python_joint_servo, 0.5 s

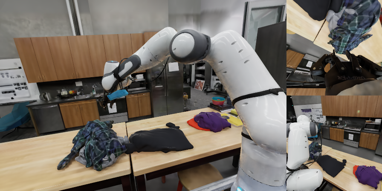R joints 36 29 4 -88 -7 142 10, 616 501 292, 33 23 -91, -55 84 1, 49. Camera -208 434 566, 94 -23 -26, -26 -96 -9
arm.servo_j([0.631, 0.507, 0.069, -1.542, -0.123, 2.487, 0.182])
arm.gripper.move(0.049)

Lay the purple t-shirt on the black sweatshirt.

arm.servo_j([0.563, 0.304, 0.035, -1.853, -0.046, 2.582, 0.234])
